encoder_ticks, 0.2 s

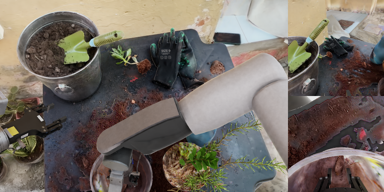R joints 82 3 -117 -91 13 24 56, 257 78 31, -9 5 -99, 50 87 0, 31. L joints -15 67 28 -96 -46 11 -48, 454 206 204, 41 -78 -48, -89 -46 0, 48. Camera 123 54 860, 43 -13 -89, -28 -96 0
2977,2077,713,1014,2201,2326,2681,31,1872,2810,2365,951,1520,2176,1506,48

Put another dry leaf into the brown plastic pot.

3015,2091,739,982,2223,2346,2712,32,1872,2810,2365,951,1520,2176,1506,48
